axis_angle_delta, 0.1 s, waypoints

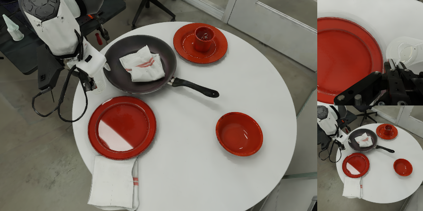R 505 -189 147, -5 6 -100, -83 55 8, 4. Camera 922 -329 741, -30 35 -89, 75 67 1

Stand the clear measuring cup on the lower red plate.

position: 8.4 -1.9 -1.0; rotation: -0.30 0.55 -0.78 2.1; gripper: 0.0
